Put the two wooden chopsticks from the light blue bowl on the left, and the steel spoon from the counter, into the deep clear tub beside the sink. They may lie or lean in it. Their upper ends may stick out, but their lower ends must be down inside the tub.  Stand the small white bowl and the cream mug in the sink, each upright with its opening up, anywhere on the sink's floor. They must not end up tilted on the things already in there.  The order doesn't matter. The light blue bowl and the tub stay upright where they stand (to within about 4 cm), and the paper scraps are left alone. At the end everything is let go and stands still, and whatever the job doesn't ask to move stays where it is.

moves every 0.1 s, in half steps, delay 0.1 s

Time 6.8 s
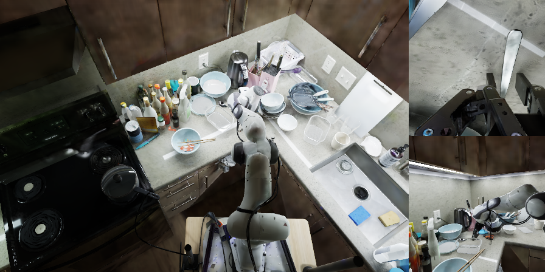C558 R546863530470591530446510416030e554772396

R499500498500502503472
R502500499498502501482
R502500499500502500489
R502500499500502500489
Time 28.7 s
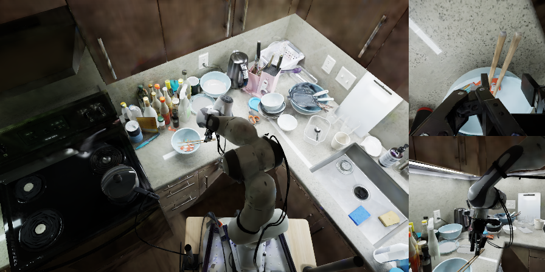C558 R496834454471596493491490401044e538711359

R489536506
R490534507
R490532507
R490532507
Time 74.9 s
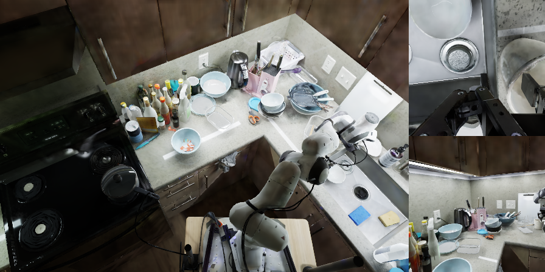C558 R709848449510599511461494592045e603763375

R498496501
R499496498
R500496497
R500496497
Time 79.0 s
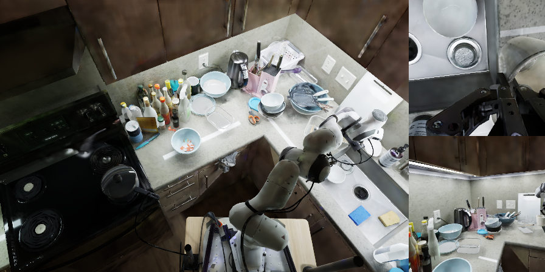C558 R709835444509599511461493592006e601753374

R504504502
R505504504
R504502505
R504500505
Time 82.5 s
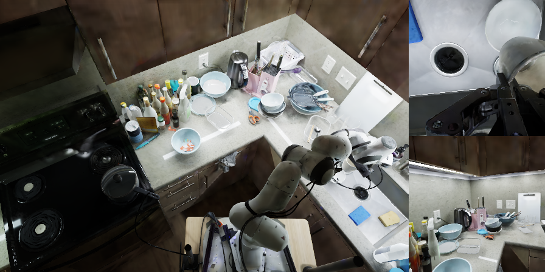C558 R715845408511599509461496592006e600742368

R478512399507500502495
R478516403507500502495
R480518405507500500495
R480526409507500500495
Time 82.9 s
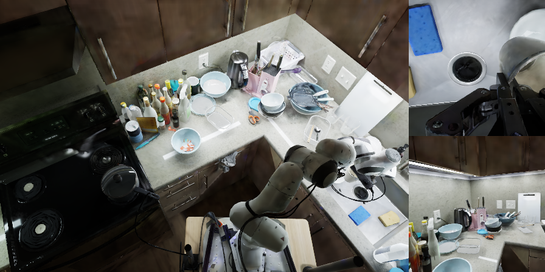C558 R715849394510599509461496592006e601739365

R481532413507500500495
R480544425507500500495
R480554435507498500495
R483566458507498500495
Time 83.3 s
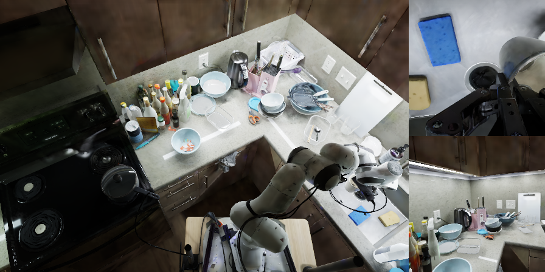C558 R715855381509599509461495592006e603738362

R485578474506500498495
R488588491
R493592500
R494568502
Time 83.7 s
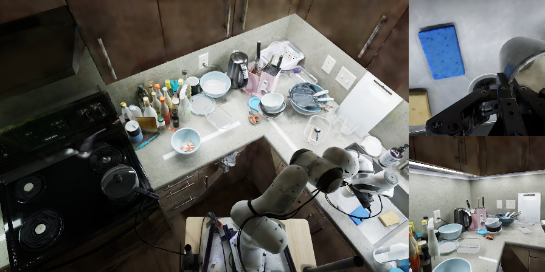C558 R714866378508599511461493592006e606742361

R501560502
R506550501
R507542500505500496495
R508540497
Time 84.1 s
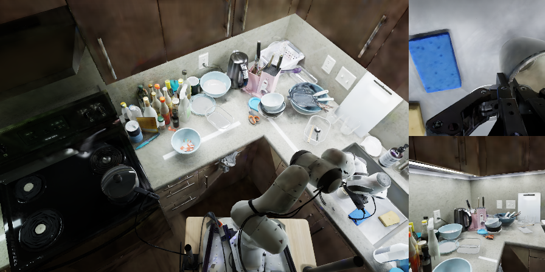C558 R712876379508599510461494592006e608747363

R506536495
R505532494
R505524494
R505520494
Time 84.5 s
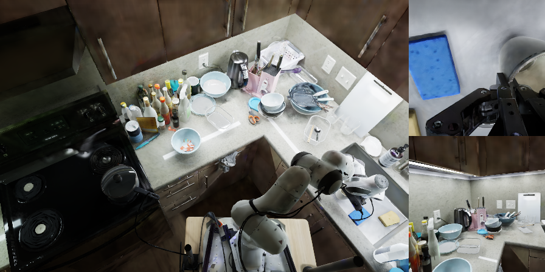C558 R713882379508599511461493592006e610751363

R505518494
R505518494
R504520492
R504520492
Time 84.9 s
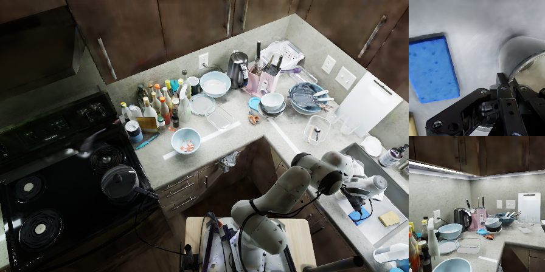C558 R713884379508599511461493592006e611753363

R502514493
R502508493
R502502493
R502502493
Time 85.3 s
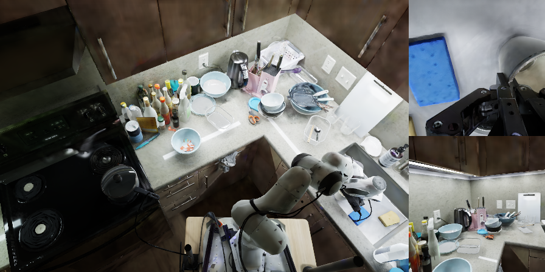C558 R713886379508599511461493592006e611754363

R501502492
R501502492
R498502491
R494502492
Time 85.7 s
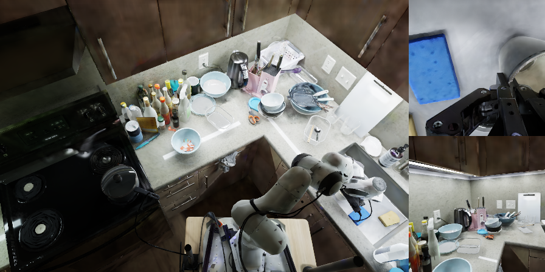C558 R714886379509599512461492592006e611754363

R492502493
R492502493
R491502495
R491502495497500500533
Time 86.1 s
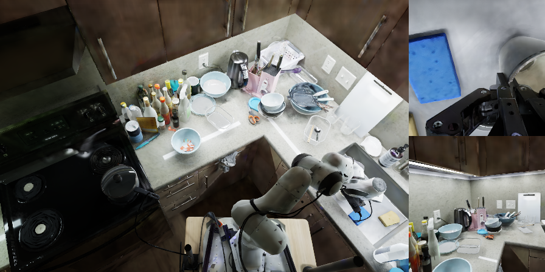C558 R714886379510599513461492592006e612754363

R492502496497500500533
R492502496498500501530
R497498502500500500520
R502494506500500500511
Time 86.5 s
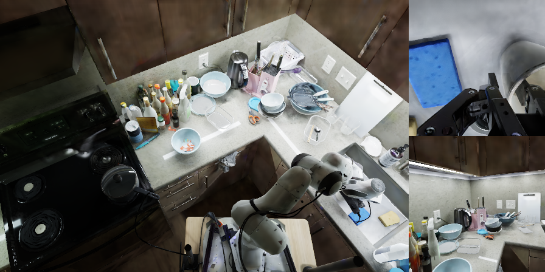C558 R713887378510599512461493592031e611754363

R503492508
R502492506
R502494503
R503496500
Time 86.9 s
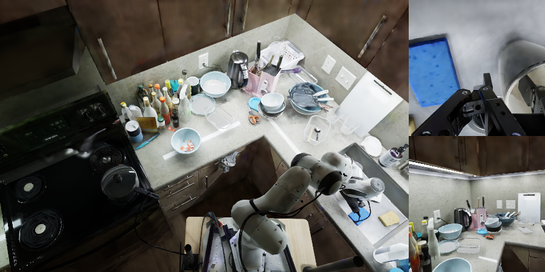C558 R713887379510599512461493592038e611754363

hold
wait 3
R498472501
R498442501
R494414502
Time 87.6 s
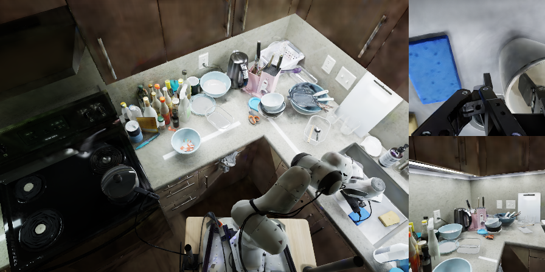C558 R714885378511599512460494592038e610753363

R487398503
R474394502
R464396502
R458398502
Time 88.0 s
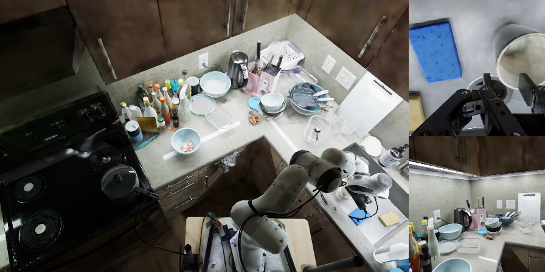C558 R715871380512598513460493592038e607746363

R454402503
R454402503
R454402503
R456402501
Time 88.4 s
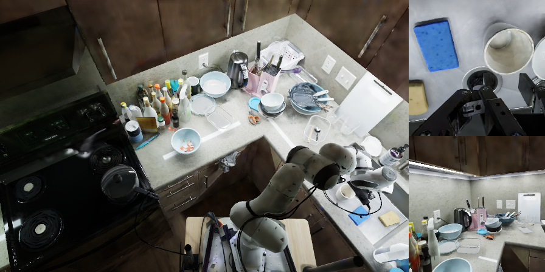C558 R712856381512599512460493592038e600736362

R457402503
R464430500
R473460498
R480486493
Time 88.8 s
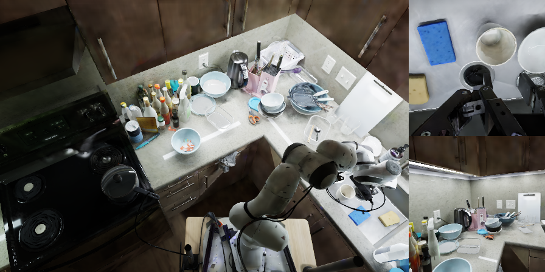C558 R708843382511599513460493592038e595728360

R485500491
R490502493
R492500496
R494498499
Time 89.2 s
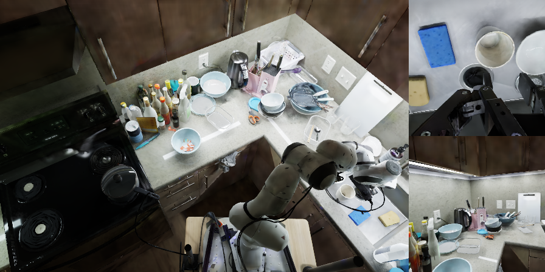C558 R707843382511599512461493592038e593726359

R496496501
R497496500
R497496500
hold
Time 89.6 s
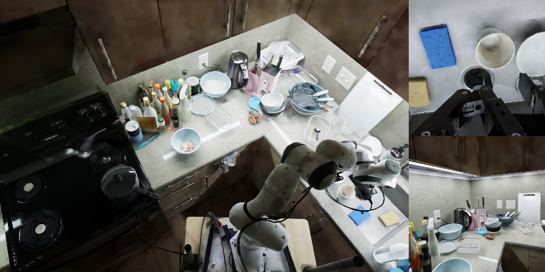C558 R706843382510599511461493592038e593726359

hold
hold
hold
hold
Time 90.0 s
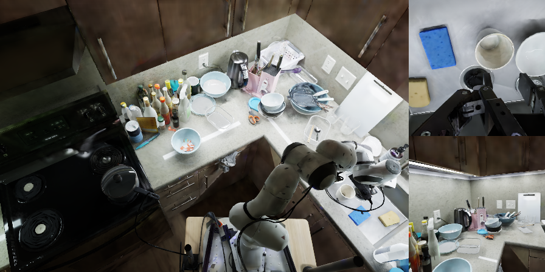C558 R706842382510599512461493592038e593725359

hold
hold
hold
hold
